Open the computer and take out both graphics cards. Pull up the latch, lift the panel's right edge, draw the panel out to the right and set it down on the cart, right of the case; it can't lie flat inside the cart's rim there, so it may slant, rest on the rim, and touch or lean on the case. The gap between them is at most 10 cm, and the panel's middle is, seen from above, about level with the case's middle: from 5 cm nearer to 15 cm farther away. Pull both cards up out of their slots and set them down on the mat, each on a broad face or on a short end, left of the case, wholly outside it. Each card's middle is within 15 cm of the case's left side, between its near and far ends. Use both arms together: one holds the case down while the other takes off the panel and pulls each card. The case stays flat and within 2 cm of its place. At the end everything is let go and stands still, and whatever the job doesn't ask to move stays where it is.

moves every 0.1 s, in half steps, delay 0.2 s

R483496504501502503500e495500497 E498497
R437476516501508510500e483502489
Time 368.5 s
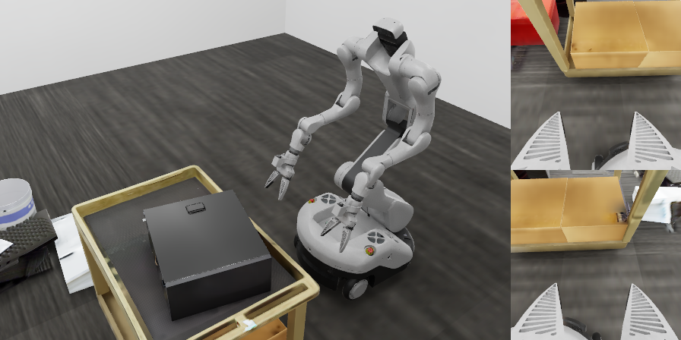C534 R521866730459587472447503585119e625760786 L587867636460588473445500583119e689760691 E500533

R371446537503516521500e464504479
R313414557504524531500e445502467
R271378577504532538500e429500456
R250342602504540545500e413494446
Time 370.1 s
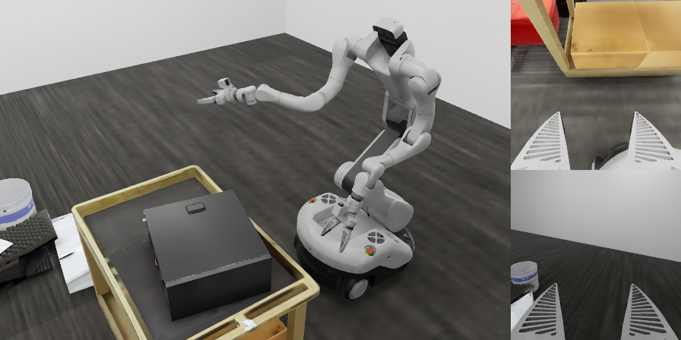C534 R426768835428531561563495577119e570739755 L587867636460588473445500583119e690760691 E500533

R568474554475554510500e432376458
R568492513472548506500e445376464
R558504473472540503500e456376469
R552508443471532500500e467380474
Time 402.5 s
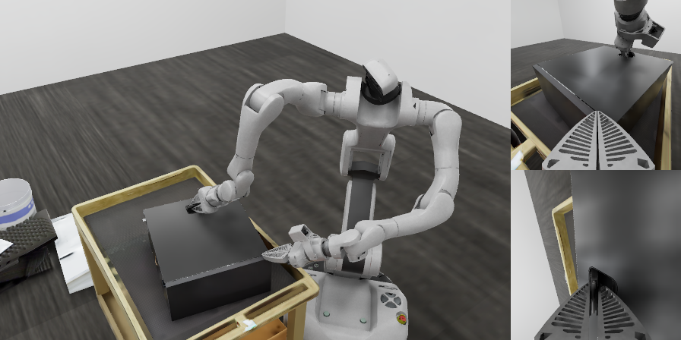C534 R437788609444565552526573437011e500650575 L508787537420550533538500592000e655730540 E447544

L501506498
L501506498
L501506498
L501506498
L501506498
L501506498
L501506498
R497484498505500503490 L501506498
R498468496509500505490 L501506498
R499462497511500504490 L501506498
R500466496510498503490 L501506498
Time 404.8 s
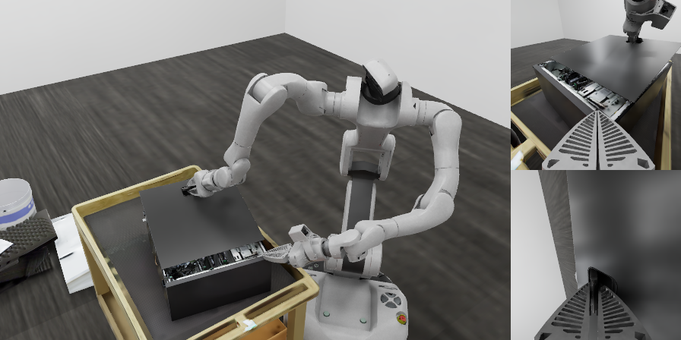C534 R432774621443560556524578442011e503640577 L508787537420550533538500592000e655730540 E447544

R489460514494498499490 L501506498
R489460514495498497490 L501506498
R489460514495500497490 L501506498
R492476502 L501506498
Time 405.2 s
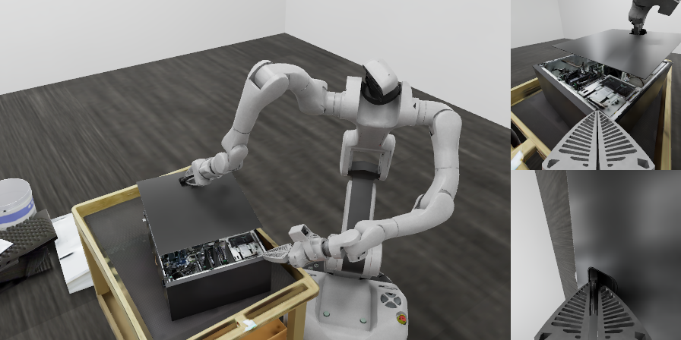C534 R429764627444562554525576439011e505631583 L508787537420550533538500592000e655730540 E447544

R497492493 L501506498
R498500492 L501506498
R498500492 L501506498
R498498492 L501506498
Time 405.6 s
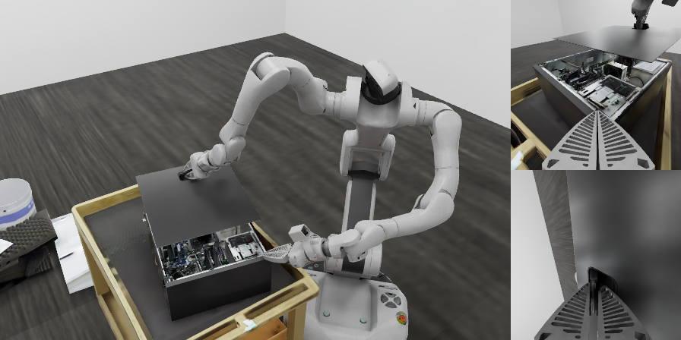C534 R429761628444563554525575438011e507628586 L508787537420550533538500592000e655730540 E447544

R498498492 L501506498
R499500495 L501506498
L501506498
L501506498
R493502508 L501506498
R485504517499498502490 L501506498
R480504525 L501506498
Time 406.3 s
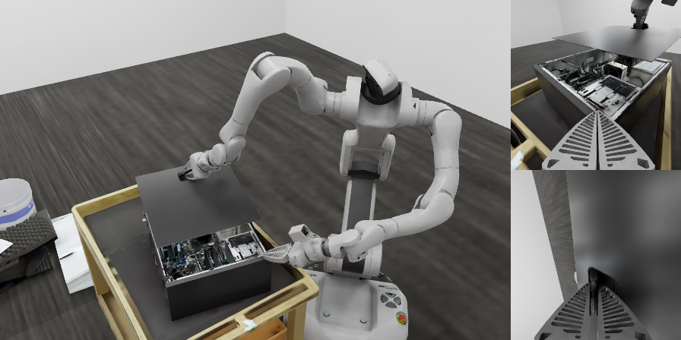C534 R428761628444564553526574438011e507628586 L508787537420550533538500592000e655730540 E447544

R482504526 L501506498
R484504528 L501506498
R481506524502498501490 L501506498
R480506525 L501506498
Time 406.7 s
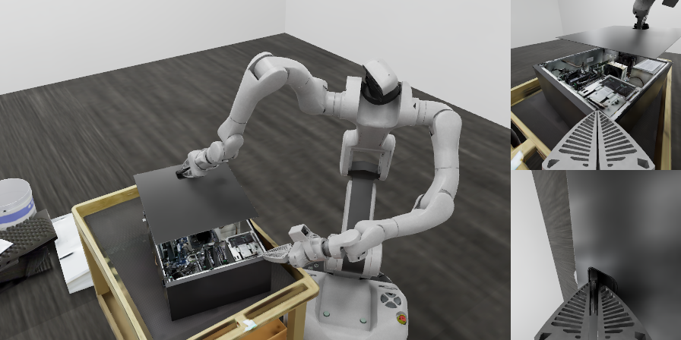C534 R425762632443564552526574438011e505628587 L508787537420550533538500592000e655730540 E447544

R481504524 L501506498
R482504522 L501506498
R481504524 L501506498
R479504527501498503490 L501506498
